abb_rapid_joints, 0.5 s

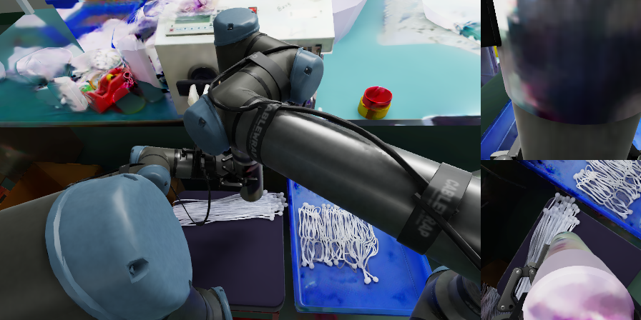R joints -39 -95 -92 -82 91 108, 436 63 183, 0 0 -100, -83 -55 0, 79. L joints -67 -90 -134 -74 24 121, 441 48 82, 16 -93 -34, -98 -17 0, 78. Camera 1 0 700, 60 11 -79, 7 -99 -9
T_ROB_R: MoveAbsJ [-38.7,-95.4,-91.5,-81.8,90.8,107.7], vmax, fine, tool0;
T_ROB_R: g_MoveTo 78.7;
T_ROB_L: MoveAbsJ [-66.9,-90.3,-133.7,-74.4,24.5,120.7], vmax, fine, tool0;
T_ROB_L: g_MoveTo 77.8;

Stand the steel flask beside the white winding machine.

T_ROB_R: MoveAbsJ [-38.7,-95.4,-91.5,-81.8,90.6,113.1], vmax, fine, tool0;
T_ROB_R: g_MoveTo 38.7;
T_ROB_L: MoveAbsJ [-66.9,-90.3,-133.7,-74.3,24.5,120.7], vmax, fine, tool0;
T_ROB_L: g_MoveTo 37.2;
